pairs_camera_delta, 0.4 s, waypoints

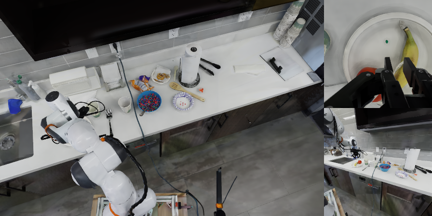R -539 104 1329, 0 47 88, -44 79 -42, 22. Camera 1360, 0 -47 -88

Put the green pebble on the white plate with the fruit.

done
